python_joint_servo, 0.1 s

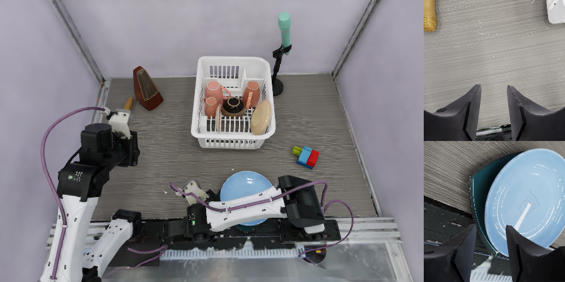R joints 95 112 87 -76 40 60, 57 8 102, 64 -9 -76, 46 -75 48, 37. L joints -10 43 64 -60 -1 0, 197 272 267, 76 -12 -64, -16 -99 0, 33. Camera -176 16 958, 50 1 -87, -1 -100 -2
right.servo_j([1.654, 1.953, 1.513, -1.320, 0.693, 1.042])
right.gripper.move(0.037)
left.servo_j([-0.172, 0.742, 1.112, -1.054, -0.012, 0.000])
left.gripper.move(0.033)

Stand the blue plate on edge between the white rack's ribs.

right.servo_j([1.664, 1.967, 1.491, -1.294, 0.700, 1.054])
left.gripper.move(0.032)
